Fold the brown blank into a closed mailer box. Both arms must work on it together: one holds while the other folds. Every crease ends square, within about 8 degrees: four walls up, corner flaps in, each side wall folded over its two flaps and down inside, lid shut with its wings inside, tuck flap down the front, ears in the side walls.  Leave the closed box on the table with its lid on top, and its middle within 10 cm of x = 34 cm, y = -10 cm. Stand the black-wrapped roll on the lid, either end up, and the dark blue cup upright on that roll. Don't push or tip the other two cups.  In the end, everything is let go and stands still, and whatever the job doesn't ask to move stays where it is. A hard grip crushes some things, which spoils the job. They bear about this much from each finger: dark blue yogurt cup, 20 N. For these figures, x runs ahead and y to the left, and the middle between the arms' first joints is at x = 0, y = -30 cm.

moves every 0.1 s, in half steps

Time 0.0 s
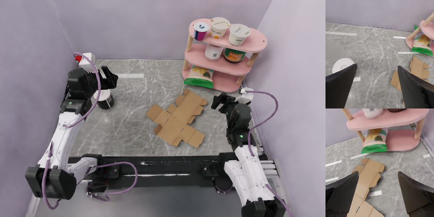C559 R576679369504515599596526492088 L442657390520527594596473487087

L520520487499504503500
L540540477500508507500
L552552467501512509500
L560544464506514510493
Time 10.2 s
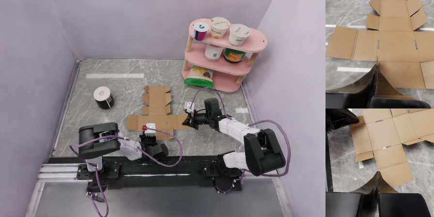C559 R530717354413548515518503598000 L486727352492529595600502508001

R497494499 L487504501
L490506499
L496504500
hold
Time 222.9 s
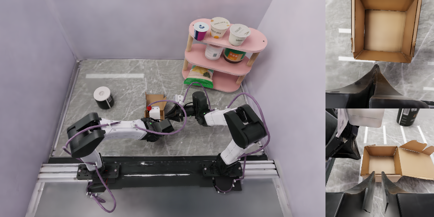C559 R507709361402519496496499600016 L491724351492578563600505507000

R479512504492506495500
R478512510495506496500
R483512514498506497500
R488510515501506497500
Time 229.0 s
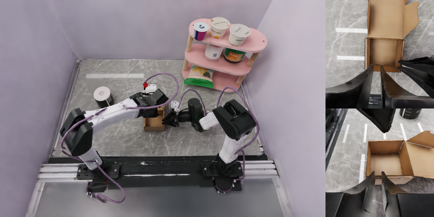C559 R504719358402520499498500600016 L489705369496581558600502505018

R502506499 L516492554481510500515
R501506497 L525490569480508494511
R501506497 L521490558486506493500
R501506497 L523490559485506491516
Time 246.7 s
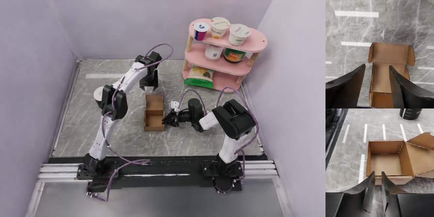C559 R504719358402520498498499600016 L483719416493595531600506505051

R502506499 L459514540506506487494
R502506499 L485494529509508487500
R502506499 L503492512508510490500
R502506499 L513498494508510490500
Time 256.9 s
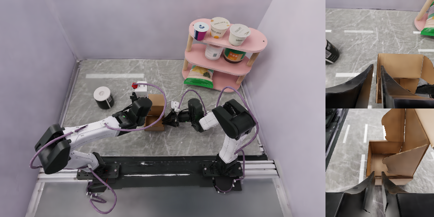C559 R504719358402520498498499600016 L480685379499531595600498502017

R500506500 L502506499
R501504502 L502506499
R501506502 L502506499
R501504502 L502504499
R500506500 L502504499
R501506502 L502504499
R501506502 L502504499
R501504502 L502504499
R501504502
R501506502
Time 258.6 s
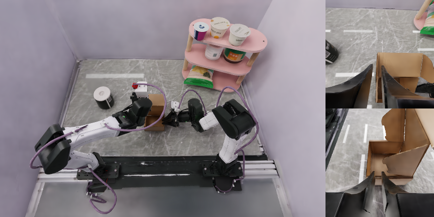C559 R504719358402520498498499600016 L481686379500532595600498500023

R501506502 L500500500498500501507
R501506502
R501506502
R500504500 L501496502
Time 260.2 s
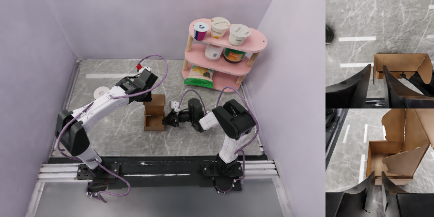C559 R504719358402520498498499600016 L482689382500577564600501499027

R501506502 L493516478437502502500
R501504502 L492514477438502504500
R501506502 L494510475454502503500
R501504502 L493508474469502503500
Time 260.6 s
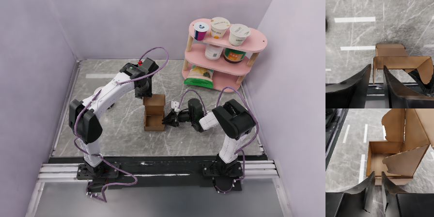C559 R504719358402520498498499600016 L482691382499592540600501498027

R501504502 L492504472482502502500
R500506500 L495496484491502501500
R500506500 L498494494
R500506500 L499492498
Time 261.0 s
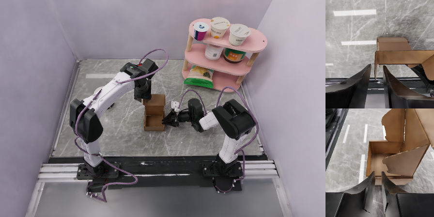C559 R504719358402520498498499600016 L481692378499594535600502497027

R501506502 L500492500
R501504502 L499494503
R501504502
R501506502
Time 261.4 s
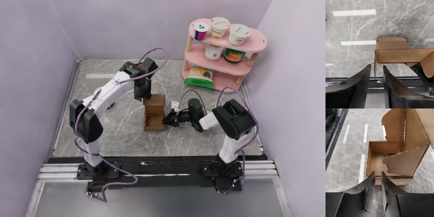C559 R504719358402520498498499600016 L481691378499594535600502497027

R500506500
R500506500
R501506502
R501504502
R501504502
R501504502
R500506500
R501506502 L498502501500500500486
R501504502 L497502502500500500486
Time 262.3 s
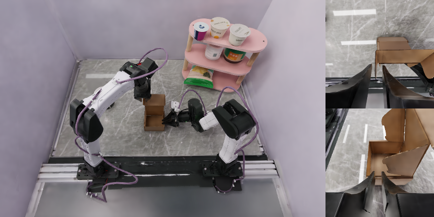C559 R504719358402520498498499600016 L481691379499594535600502498019

R501506502 L497502502500500500476
R500506500 L498502501500500500485
R500504500 L500502500500500500492
R501504502
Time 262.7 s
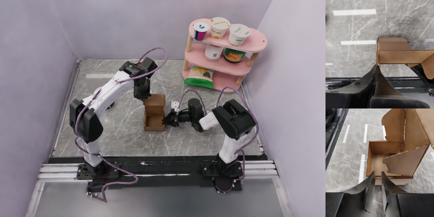C559 R504719358402520498498499600016 L481691379499594535600502498001

R501504502
R501506502
R502498499
R502490496
R506478494499502498492
R506468491499502498492
R505468492500502500494
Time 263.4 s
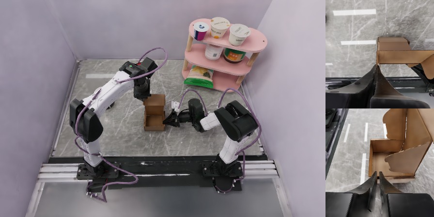C559 R505719357402522498499503600007 L481691379499594535600502498001

R500470500
R513466509508500505500
R529462515509500506500
R549458516509500506500
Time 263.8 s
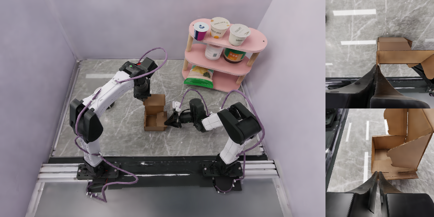C559 R508719356403524499500507600007 L481691379499594535600502498001

R562452519512498507500
R539450532517494508500 L500504481514500500500
R514442544525490513500 L499506465526500500500
R489436557530488514500 L498508452540500500500
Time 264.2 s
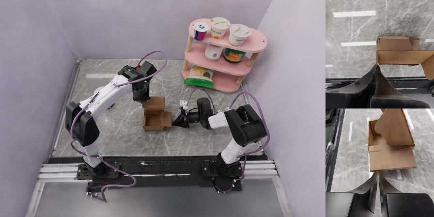C559 R518721357404528499504516599007 L480693374499593538600502496001

R479432571534488516500 L501506454549498499500
R481432578534490516500 L506502468556494498500
R485432581534492516500 L508496476560492493500
R485432581534492516500 L507494481563490491500
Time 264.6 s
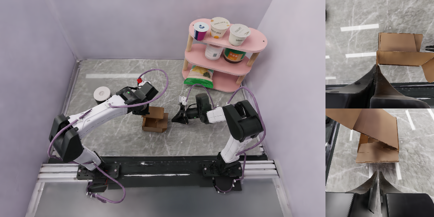C559 R517721363404527498503516599007 L479698364499584555600506493001

R483430582534492516500 L507494481562490489500
R484432567534492516500 L507496481562490489500
R484432553534492516500 L508498483563488488500
R485432540533492514500 L507502486562488486500
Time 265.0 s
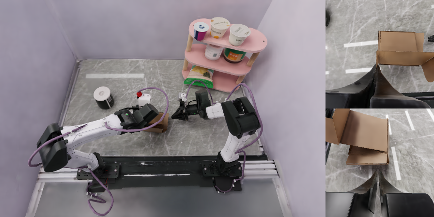C559 R517721367404527498502516599007 L480703357500568574599508492001

R484432539534492516500 L506504487562488486500
R483432540536494515500 L505504490562488486500
R482428542536494515500 L505502492561488485500
R484434541535494513500 L504492500549488483500
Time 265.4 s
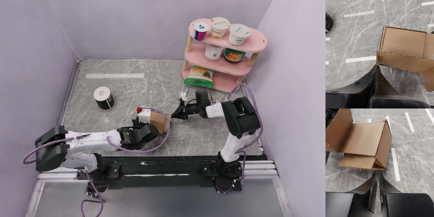C559 R516719368403525497501514599007 L480709353501548588599510494001

R488442534531496511500 L507488503541490483500
R492454524525498510500 L508490502535492485500
R496472512517498508500 L508490502529494489500
R499490506509500504500 L503496501523494492500
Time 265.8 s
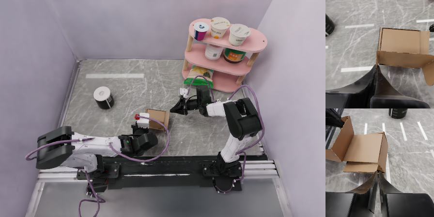C559 R515712372402520498498501600007 L480709353502535594600505496001

R501504502 L503498501518494495500
R502510499 L502502499517496496499
R502512496493502497500 L501508497513496499499
R502512496493502497500 L500512496509498499499
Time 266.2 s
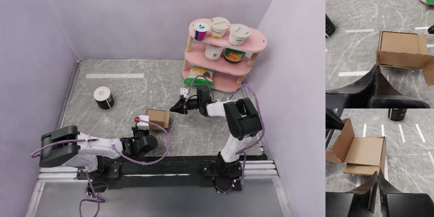C559 R515711373402520498498499600007 L480710353500528596600503499001

R502512496493502497500 L500516496
R502512496493502497500 L500516496
R502512496493502497500 L501514494
R502512496493502497500 L500512493
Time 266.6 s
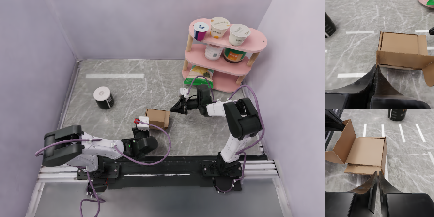C559 R515712373402520498498499600007 L480710353499526597600502500001

R502512496493502497500 L500510493
R503510498 L500510493
R502508499 L500510493
R502508499 L500510493
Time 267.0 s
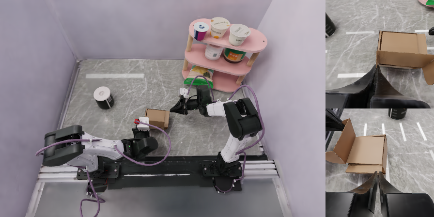C559 R515712372402521498498501600007 L481711353500526597600502500001

R502506499 L500508496
R500504500 L499506498
L499506498
L499504498
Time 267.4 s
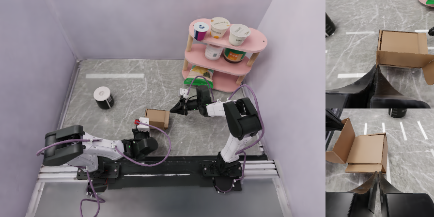C559 R515713372402521498498502600007 L481711352500526597600503499001

L499504498
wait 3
R508486502 L499500503485496502499
R515474502 L498498508473490503499
R514474500 L497494514463486505500
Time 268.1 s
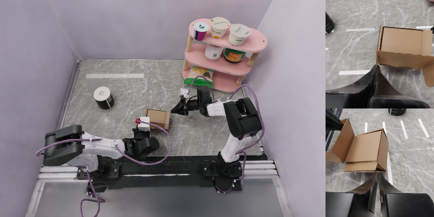C559 R517714372402522499500506600007 L481712352499532595600504500001

R508470502507498503500 L496492517459482503500
R498466501512496504500 L495492510471486502499
R495468503512494504500 L492498503482490502499
R493470485512496504500 L492500498491494501499
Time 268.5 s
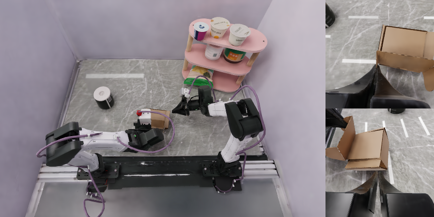C559 R518714372403523499501507600007 L481711355492544590600504506001

R491472468512496504500 L493500500494496502499
R488474451512498504500 L496498500
R487486442507500503500
R481492441
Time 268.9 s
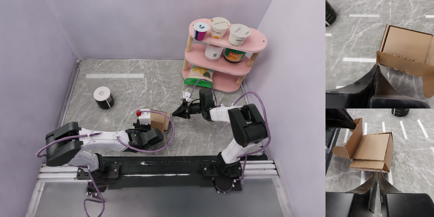C559 R517712365402522499500504600007 L480711354491545589600505507001

R484492449506502501500
R487490468507504503500
R479490482507504503500 L502498503
R472494494507502503500
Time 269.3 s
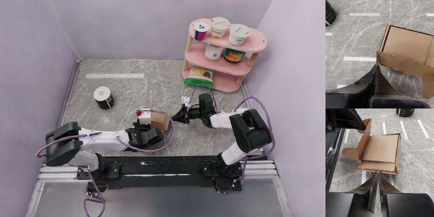C559 R516711359402521500501504600007 L480711354491546588600506507001

R468496494506502501500
R473500496
R476506496
R480508499
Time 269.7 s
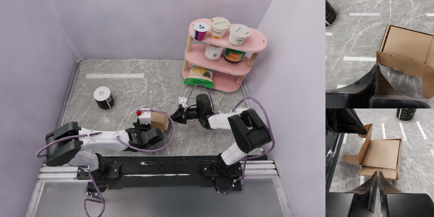C559 R512711358402521500501502600007 L480712354491546588600506507001

R477510498
R476508496
R477508498
R485506498
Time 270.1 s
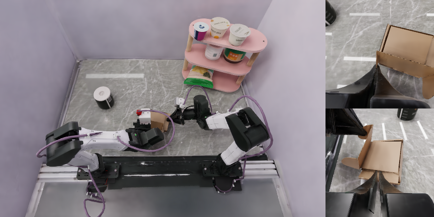C559 R509712358402521500501502600007 L480712354491546588600506507001

R488504500
R493502500
R493502500
R493502497
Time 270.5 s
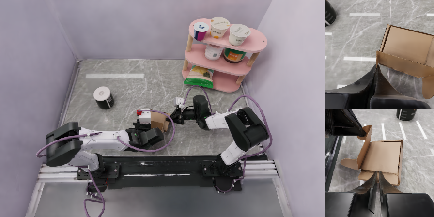C559 R509712358402521501501502600007 L480712354491546588600506507001

R493502497
R495502496
R496502498
hold
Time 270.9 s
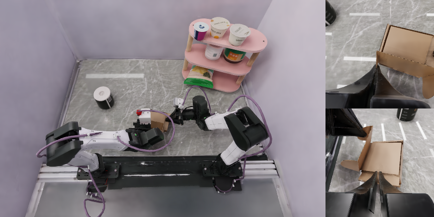C559 R508712358402521501501501600007 L480712354491546588600506507001

hold
hold
hold
hold
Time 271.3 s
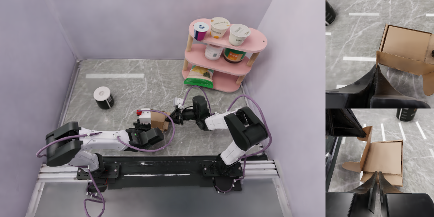C559 R508712358402521501502501600007 L480712354491546588600505507001

hold
hold
hold
hold
R511498498500512500500
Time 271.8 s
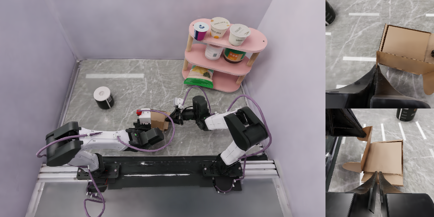C559 R508712358402521502502501600007 L480712354491546588600505507001

R522494498500526500500
R532486498501538502500 L500498504495500503499
R533468507507546503500 L504496510490500506499
R521462518510536505500 L506496513484502508499
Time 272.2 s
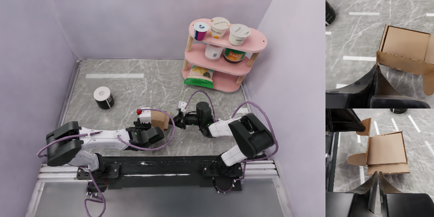C559 R513713355404523516517504599007 L481711356491548587600505508001

R511470521508524505500 L508496512480502510499
R504482521505514504500 L505498508477504512499
R502490515504508502500 L504500507476504515499
R500490512504506502500 L503502508476504515499
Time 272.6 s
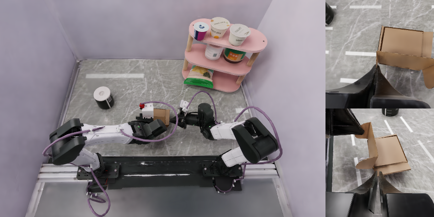C559 R514711356405522523524502597007 L482711359488554583599509508001

R500492507 L503504505476506515499
R499492506 L502506503476506515499
R499494503 L504506502475506516499
R498496501 L502504499481506512499
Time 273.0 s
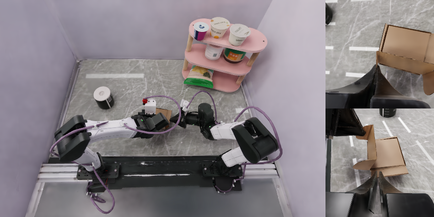C559 R514710357405521525526502597007 L483711361486561578599514507001

R500496500 L498504494485504510499
R493502500 L495504489490504506499
R487506499 L494502487492504505499
R483508499 L494504487493504507500
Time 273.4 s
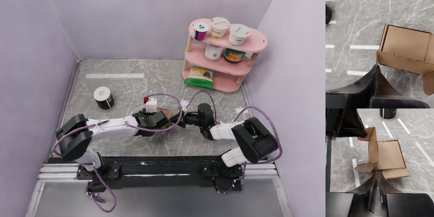C559 R513710357405520524525501597007 L484711362486563577599515506001

R487512501 L494504487493504507500
R488512503 L495504489493504507500
R488510503 L492504491494502506500
R486508504 L493504493496502505500
